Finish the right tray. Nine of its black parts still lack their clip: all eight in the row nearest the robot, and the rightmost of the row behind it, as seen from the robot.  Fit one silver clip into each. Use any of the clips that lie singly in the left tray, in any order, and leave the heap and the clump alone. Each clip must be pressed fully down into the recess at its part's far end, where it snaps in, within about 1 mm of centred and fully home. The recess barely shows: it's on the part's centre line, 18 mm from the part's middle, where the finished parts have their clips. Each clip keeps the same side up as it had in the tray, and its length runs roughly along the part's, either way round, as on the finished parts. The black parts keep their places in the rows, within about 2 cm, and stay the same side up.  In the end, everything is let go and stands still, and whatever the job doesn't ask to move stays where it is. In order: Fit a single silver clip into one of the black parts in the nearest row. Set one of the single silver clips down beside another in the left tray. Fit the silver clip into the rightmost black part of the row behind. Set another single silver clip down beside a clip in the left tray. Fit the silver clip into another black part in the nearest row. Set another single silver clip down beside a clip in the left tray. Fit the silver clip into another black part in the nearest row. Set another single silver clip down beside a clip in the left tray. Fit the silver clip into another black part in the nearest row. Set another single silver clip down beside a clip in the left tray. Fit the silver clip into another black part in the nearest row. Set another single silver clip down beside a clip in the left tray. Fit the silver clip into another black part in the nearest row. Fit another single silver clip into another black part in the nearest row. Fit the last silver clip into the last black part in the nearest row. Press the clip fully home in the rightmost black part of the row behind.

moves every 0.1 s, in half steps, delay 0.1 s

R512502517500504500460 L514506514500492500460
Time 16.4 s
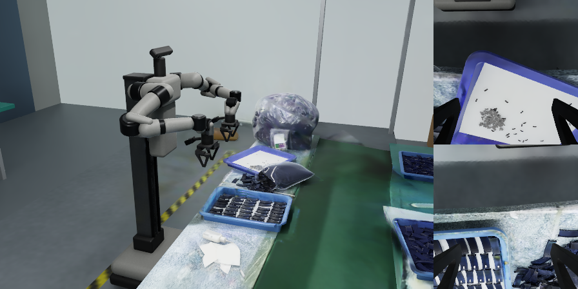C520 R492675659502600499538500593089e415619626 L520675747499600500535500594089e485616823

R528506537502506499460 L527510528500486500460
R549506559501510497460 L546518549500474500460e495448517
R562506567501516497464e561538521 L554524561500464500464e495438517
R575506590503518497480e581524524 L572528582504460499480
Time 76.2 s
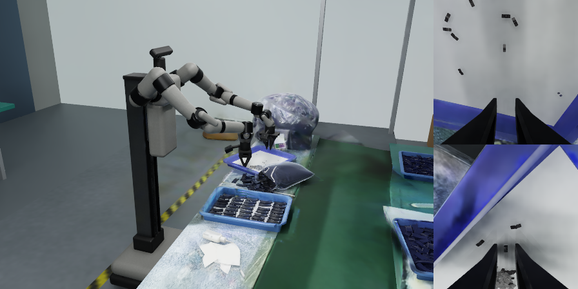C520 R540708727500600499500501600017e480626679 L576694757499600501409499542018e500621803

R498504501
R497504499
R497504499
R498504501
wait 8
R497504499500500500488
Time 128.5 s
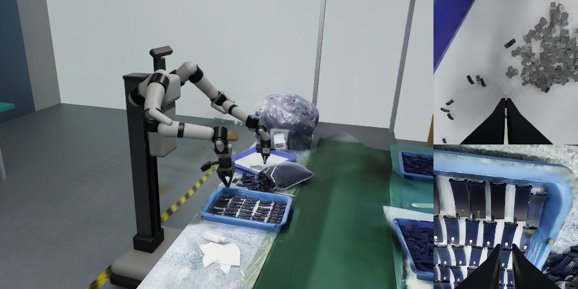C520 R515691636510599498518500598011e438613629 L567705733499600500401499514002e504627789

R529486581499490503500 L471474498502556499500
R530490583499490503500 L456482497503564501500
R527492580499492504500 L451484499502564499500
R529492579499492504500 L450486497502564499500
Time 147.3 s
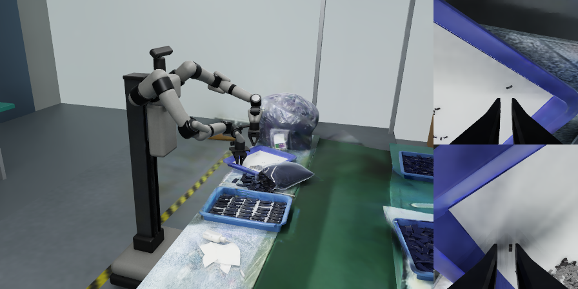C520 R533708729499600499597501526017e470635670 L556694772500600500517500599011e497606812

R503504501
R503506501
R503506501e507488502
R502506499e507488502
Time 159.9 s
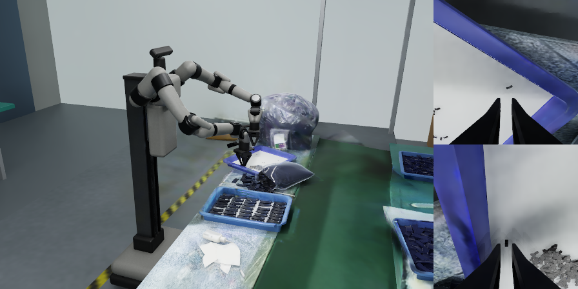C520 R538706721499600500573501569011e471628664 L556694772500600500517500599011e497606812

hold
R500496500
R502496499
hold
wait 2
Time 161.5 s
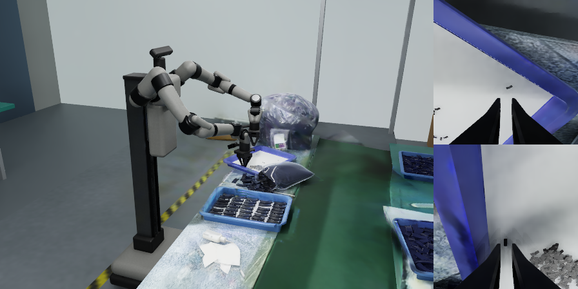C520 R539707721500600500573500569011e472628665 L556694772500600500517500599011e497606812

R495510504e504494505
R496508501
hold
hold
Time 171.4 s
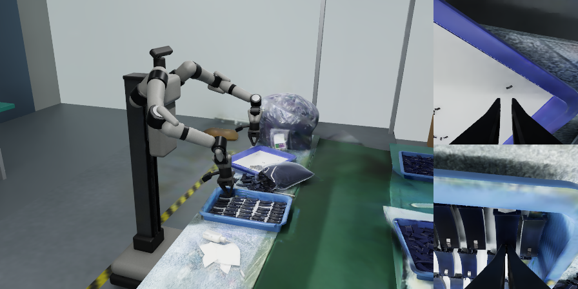C520 R516706636515599495521501598002e441610631 L556694772500600500517500599011e497606812

R503510501
R505510502
R503508503
R503506503
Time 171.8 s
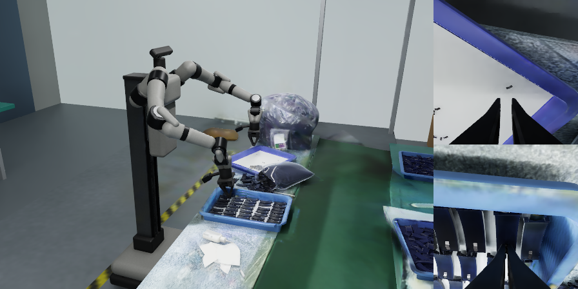C520 R516707636515599495521502598002e441611631 L556694772500600500517500599011e497606812

R503504503
R503504503
R503504503
R501504502
hold
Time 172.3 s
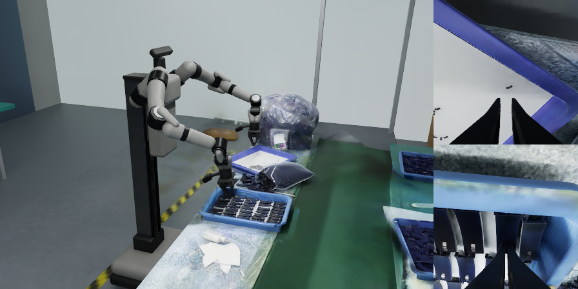C520 R516707636515599496521501598002e441611631 L556694772500600500517500599011e497606812

hold
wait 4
R500498500500500500510
R499498498500500500510
R498484494500500500507
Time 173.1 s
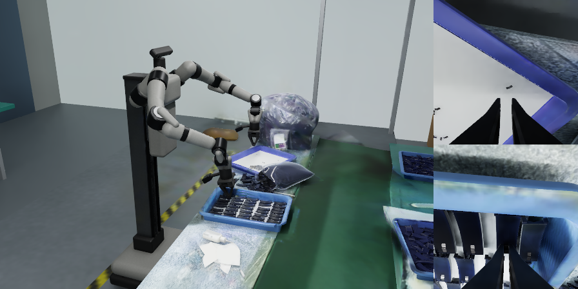C520 R517707636515599496521500598010e441611631 L556694772500600500517500599011e497606812

R497468492
R498448490501502502500
R501434491499504503500
R499422479497508503500
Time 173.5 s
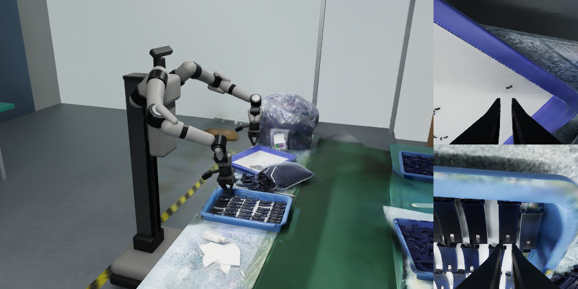C520 R516701636515599498523499597010e440608630 L556694772500600500517500599011e497606812

R493416469498510505500
R488432445498510505500
R486450433498508505500
R484470438499508504500
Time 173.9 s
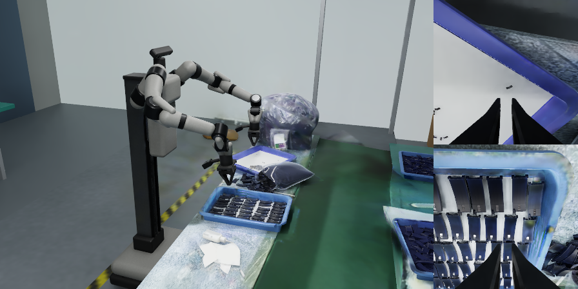C520 R515687627512599497530500595010e439600629 L556694772500600500517500599011e497606812

R486480450
R492488473
R494494489
R496498499
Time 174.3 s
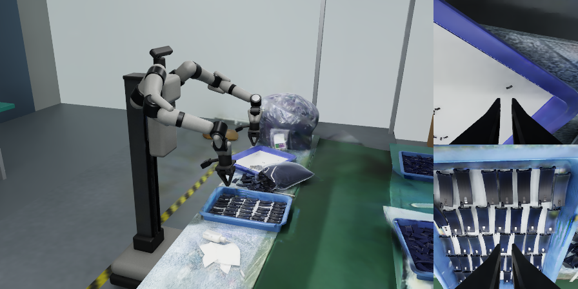C520 R514685621511599496533500595010e438598628 L556694772500600500517500599011e497606812

R496498499
R496498501
hold
hold
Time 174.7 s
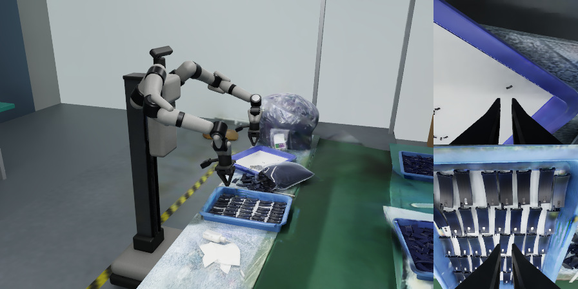C520 R514685621511599497532500595010e438598628 L556694772500600500517500599011e497606812

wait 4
R500502489501512502506
R503502480501522502506
R506504464501540502500
R514506463503552501500
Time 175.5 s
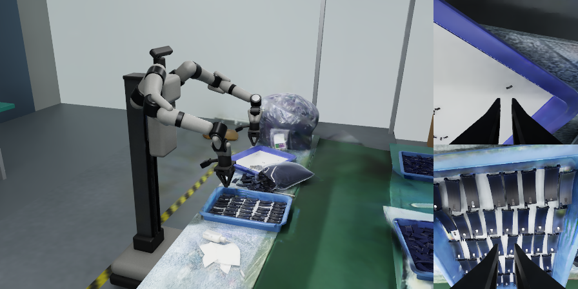C520 R514685617508600496547499588015e439598629 L556694772500600500517500599011e497606812

R514508450503558501500
R514508446503560501500
R515510441503560501500
R518510443504560501500
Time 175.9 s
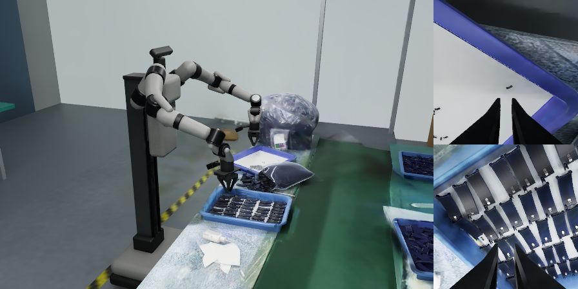C520 R515686605505600495579499561015e441599630 L556694772500600500517500599011e497606812

R515520448504560501500
R509532454505560502500
R506548464506560504500e518544508
R507554468506562504500e521548511
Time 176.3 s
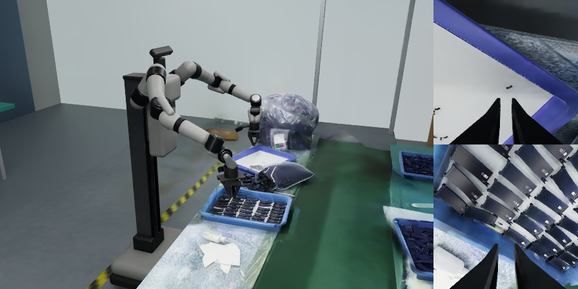C520 R518688595504600495596498527015e445602631 L556694772500600500517500599011e497606812

R502562482508560504500
R496566495508560504500
R499556503508552504500
R499544504505542502500
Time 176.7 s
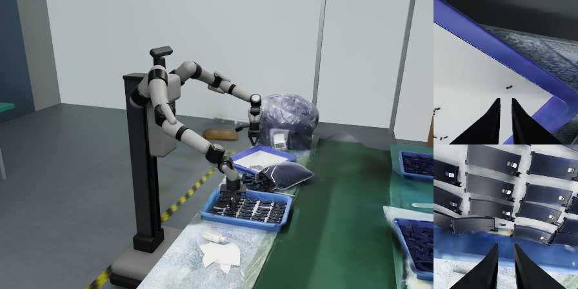C520 R519699589501600498598499481015e449609633 L556694772500600500517500599011e497606812

R500532506504530501500
R500524506503518501500
R498518507503510501500
R498512505
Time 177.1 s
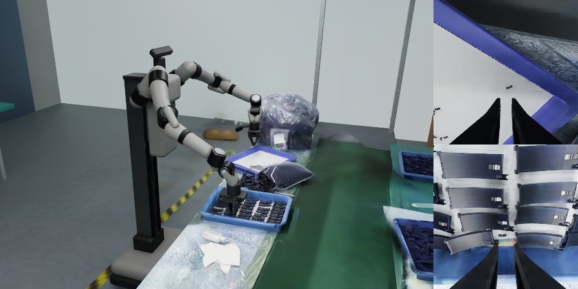C520 R519703590500600499594499467015e451612634 L556694772500600500517500599011e497606812

R499506503
R499506503
R499506503
R497508503
R497506503
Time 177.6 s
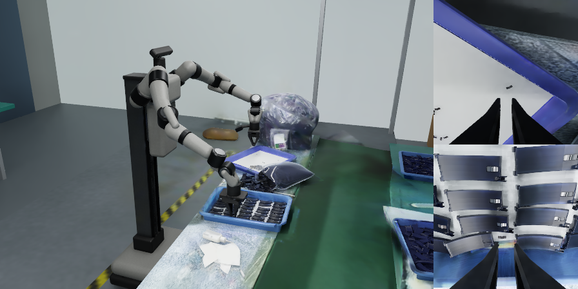C520 R519703590500600499594499466015e451612635 L556694772500600500517500599011e497606812

R499504503
hold
hold
hold
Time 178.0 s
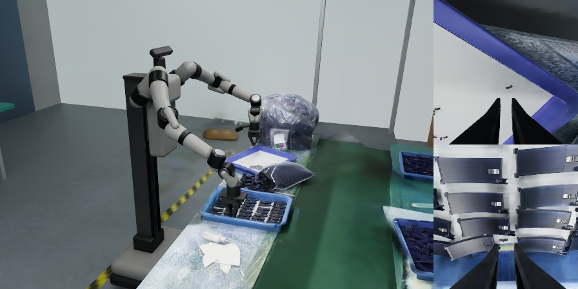C520 R519704590500600500594500466015e451613635 L556694772500600500517500599011e497606812

hold
R497504499
R497508497
R495510498
R496510501
R501510504
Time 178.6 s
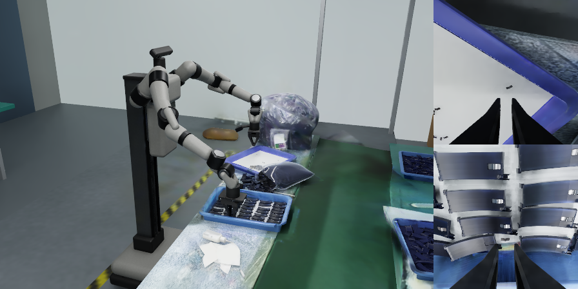C520 R518705589500600500593500465015e451613635 L556694772500600500517500599011e497606812

R503508501
R501508502
R501504502
hold
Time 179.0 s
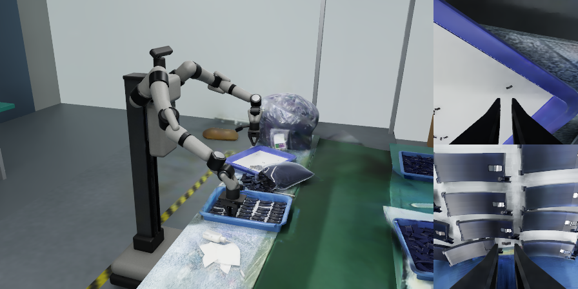C520 R518706590500600500594500465015e452614636 L556694772500600500517500599011e497606812

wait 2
R505500502
R505502502
R505504502
R503506501
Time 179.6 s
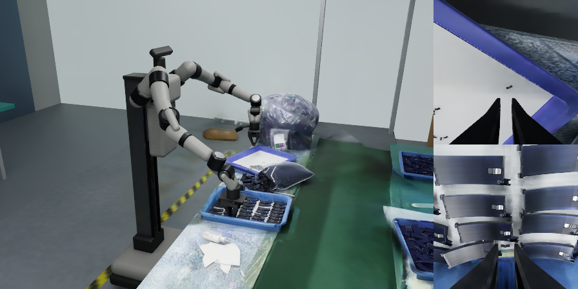C520 R519707590500600500594500465015e452615636 L556694772500600500517500599011e497606812

R501508502
R501508502
R501506502
R500506500
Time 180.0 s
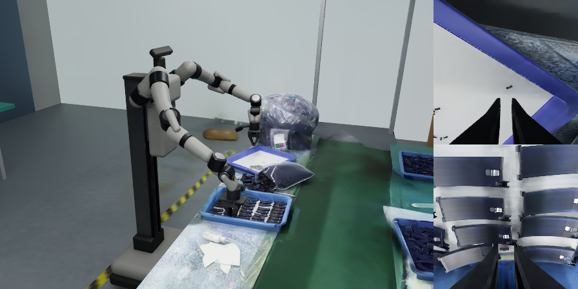C520 R519708590500600500594500465015e453615636 L556694772500600500517500599011e497606812

R500506500
hold
hold
hold
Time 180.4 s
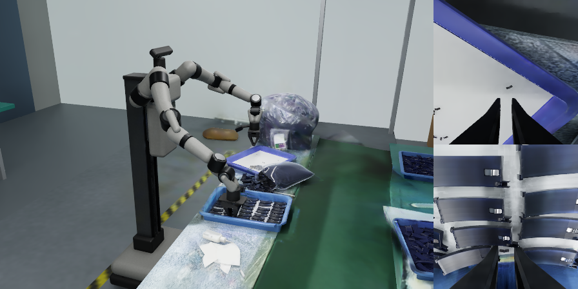C520 R519708590500600500594500465015e453616637 L556694772500600500517500599011e497606812

hold
R500502500
R500504500
R498504501
R498504501
hold
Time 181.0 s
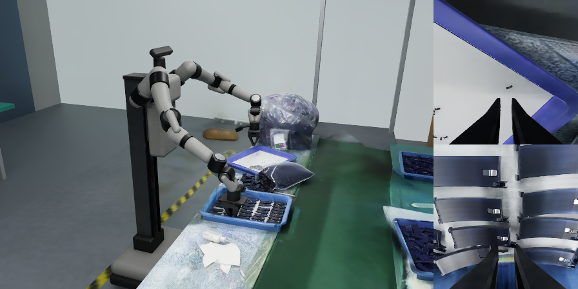C520 R519708590500600500594500465016e454616637 L556694772500600500517500599011e497606812

R498504501
R496504501
R496504501
R497504499
hold
R496504501
R496504501
R496502501
R496502501
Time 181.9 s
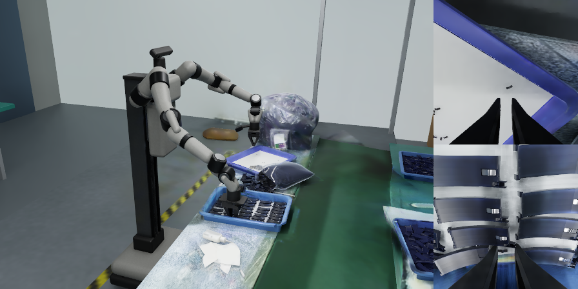C520 R519708590501600500594499466016e454616637 L556694772500600500517500599011e497606812

R496502501
R498502501
R496504501501500502492
R496504501501500502492
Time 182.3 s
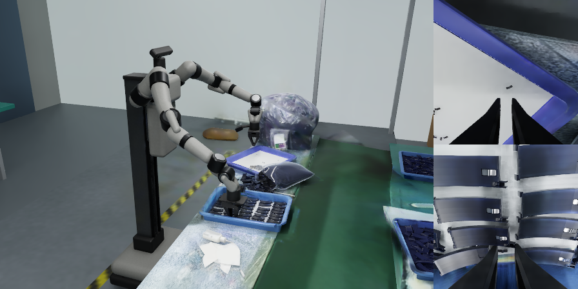C520 R519708590501600500594499466015e454616637 L556694772500600500517500599011e497606812

R499504503501500502495
hold
R499504503
R499504503
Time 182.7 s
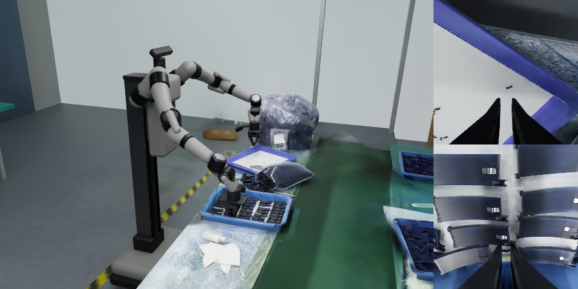C520 R519708589500600500594500465008e454616637 L556694772500600500517500599011e497606812

R497488503
R497474503
R488470502500490500500
R483466495499480498500
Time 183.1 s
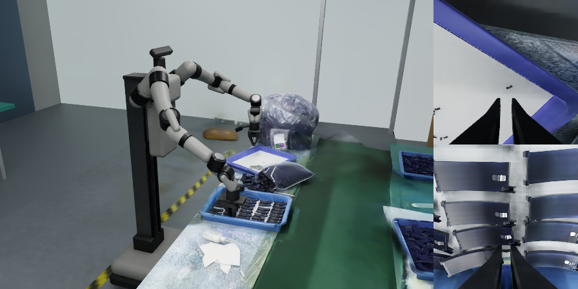C520 R517708592499600501594501467008e452615636 L556694772500600500517500599011e497606812

R487470488501482497500
R495476487499490498500
R501484496499490498500
R499488496499492498500
